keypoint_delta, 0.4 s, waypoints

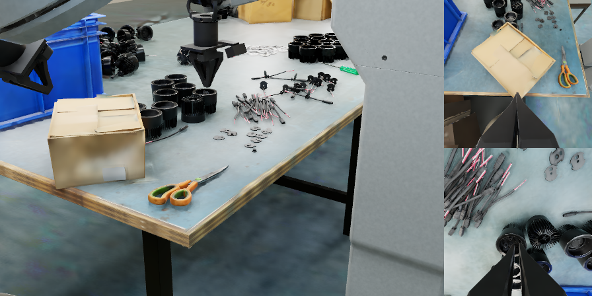R -37 344 1223, 1 100 1, -65 1 -76, 8. L -289 244 840, 34 77 54, 85 0 -53, 0. Camera 426, 0 39 92, 100 0 0

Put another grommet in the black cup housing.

R493502520494500493502500507 L501500500499498502498498502
